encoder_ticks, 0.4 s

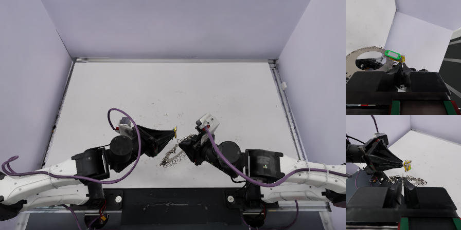R joints 80 49 50 -19 30 21, 120 -28 286, 63 73 -26, 71 -68 -19, 2. L joints -71 46 41 -10 -26 -111, 148 17 304, 70 -67 -23, 32 2 95, 3. Camera -172 9 946, 52 0 -86, -1 -100 0
2960,2602,2618,1828,2384,2287,2,1237,2569,2513,1939,1747,789,3

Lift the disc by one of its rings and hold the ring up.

2936,2611,2621,1864,2360,2275,0,1237,2569,2513,1939,1747,789,0
